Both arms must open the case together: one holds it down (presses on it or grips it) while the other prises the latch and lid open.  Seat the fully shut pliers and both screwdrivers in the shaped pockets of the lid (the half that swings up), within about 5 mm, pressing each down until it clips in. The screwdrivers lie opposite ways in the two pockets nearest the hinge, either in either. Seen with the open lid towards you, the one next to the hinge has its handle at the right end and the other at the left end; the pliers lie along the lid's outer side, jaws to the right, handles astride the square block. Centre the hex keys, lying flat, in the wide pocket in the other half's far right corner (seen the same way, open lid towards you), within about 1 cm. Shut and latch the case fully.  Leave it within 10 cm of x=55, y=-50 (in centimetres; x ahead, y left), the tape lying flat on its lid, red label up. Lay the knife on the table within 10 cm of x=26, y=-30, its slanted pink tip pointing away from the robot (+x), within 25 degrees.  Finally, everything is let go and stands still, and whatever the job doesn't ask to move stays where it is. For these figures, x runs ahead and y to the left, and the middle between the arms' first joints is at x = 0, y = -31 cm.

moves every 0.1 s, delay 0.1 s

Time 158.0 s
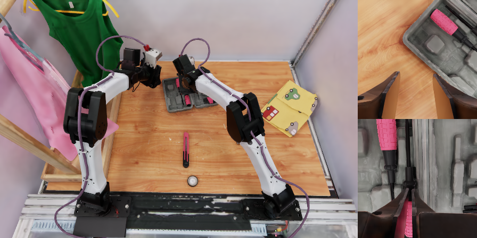C559 R506704409493579560599499513006 L472689417552560561577497437041

R498506501
R498506501
R498506501
R499506501
R499506501
R500507500
R500507499
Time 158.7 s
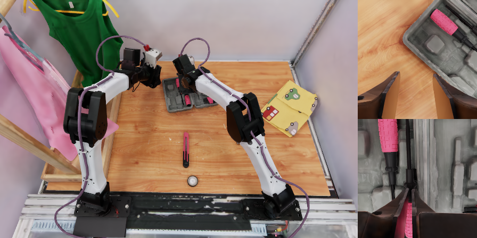C559 R506704410492579561599499514006 L472689417552560561577497437041

R501507499
R502505498
R502505498
R502504498
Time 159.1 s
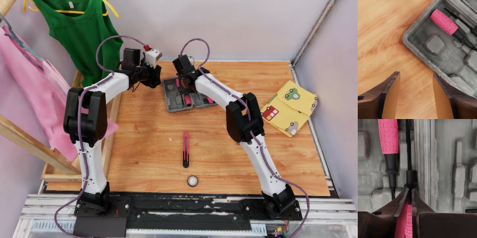C559 R506705410492579561599499514006 L472689417552560561577497437041

R502504498
R502504498
R502503498
R502504498
R502503498
R502503498
R502503498
R502503498
R502503498
R501503498
R501502498
R505513491495500497500
R508522485492500496500
R509523484491500495500
R510529480489499494500
R512532478487499494500
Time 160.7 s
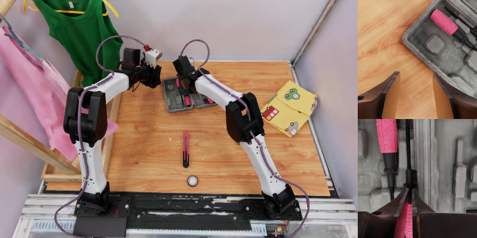C559 R506706410492579561599499514006 L472689417552560561577497437041

R513536475486499493500
R513537474486499493500
R512540472485499492500
R514543472484499492500
R515545471484499492500
R516548470483499491500
R516551468482499491500
R517553467481499490500
R517553467481499490500
R516553467481499490500
R517553467481499490500
R517553467481499490500
R517553467481499490500
R517553467481499490500
R517553467481499490500
R517553467481499490500
R517553467481499490500
R513542476486499493500
R509531484490500495500
R506519490494500496500
R502507495497500498500
R504495493497500498500
R505482493496500497500
R503471496498500498500
R500460501500500500500
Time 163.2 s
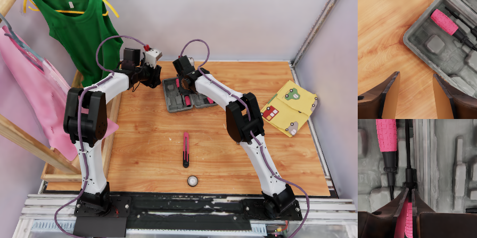C559 R506706409493580559599498514006 L472689417552560561577497437041

R497462505504500502500
R496466507505500503500
R496474506505500503500
R497475507505500503500
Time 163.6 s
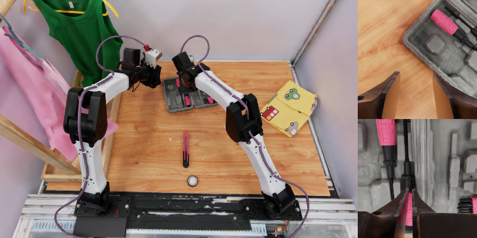C559 R507702408495582557599496514006 L472689417552560561577497437041

R495474508506500503500
R495473509506500504500
R495474508506500504500
R496478508505500503500
